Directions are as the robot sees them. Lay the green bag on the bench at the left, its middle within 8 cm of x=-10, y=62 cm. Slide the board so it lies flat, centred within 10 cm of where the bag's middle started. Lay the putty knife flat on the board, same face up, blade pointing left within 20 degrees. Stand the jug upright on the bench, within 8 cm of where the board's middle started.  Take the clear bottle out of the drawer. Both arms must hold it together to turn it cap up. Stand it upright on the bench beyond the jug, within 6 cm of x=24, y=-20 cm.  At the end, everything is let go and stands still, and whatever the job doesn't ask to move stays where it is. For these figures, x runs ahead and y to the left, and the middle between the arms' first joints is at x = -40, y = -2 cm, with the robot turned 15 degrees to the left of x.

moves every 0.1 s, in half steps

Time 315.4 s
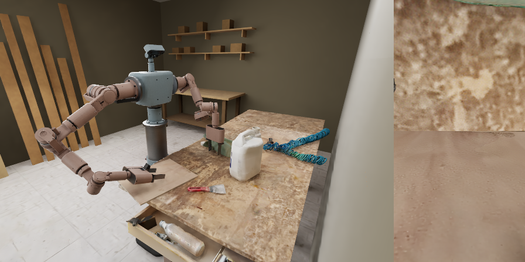C520 R441655501568534565569499428081e326594468 L527660579500600500568500426082e518604643

R408504456501498503500 L522524526e525506533
R408504456e459472504 L531510534e534502541
R409502454501498503500e462480510 L539504544
R408502456 L548500556
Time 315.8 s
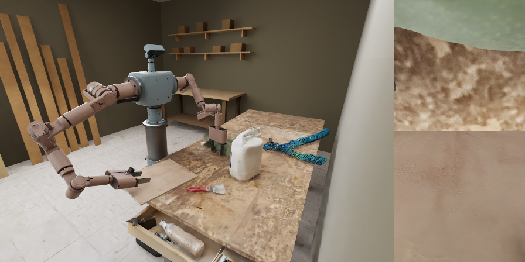C520 R422655492567534566571499429081e318588468 L533663586500600499568500426082e524605651

R410502457501498503500 L556500567
R411504458 L558500571
R414502457e478504517 L559500574
R424506463502498501500e483522525 L559500574
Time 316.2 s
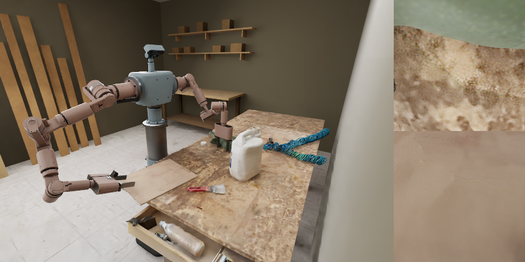C520 R406655483566534567572499430081e314584469 L544662599500600499567499426082e530606662

R434510471 L559502574e516508560
R453508477 L559502574e511508557
R468508484e498520515 L559500574
R482506492e497524517 L559500574
